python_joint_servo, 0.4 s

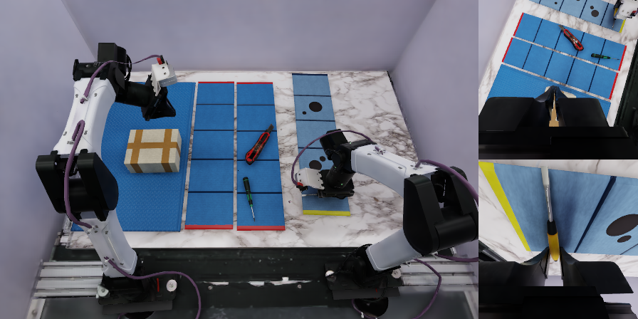R joints 12 90 49 -48 1 -78, 240 -289 22, -1 0 -100, 100 -1 -1, 18. L joints 0 113 111 -66 52 63, 434 201 215, 23 -78 -59, -96 -28 1, 0. Camera -94 40 851, 49 -3 -87, -6 -100 0
right.servo_j([0.209, 1.571, 0.850, -0.833, 0.013, -1.358])
right.gripper.move(0.018)
left.servo_j([0.007, 1.979, 1.943, -1.152, 0.907, 1.098])
left.gripper.move(0.000)

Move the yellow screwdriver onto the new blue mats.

right.servo_j([0.290, 1.533, 1.025, -1.044, 0.010, -1.115])
right.gripper.move(0.000)
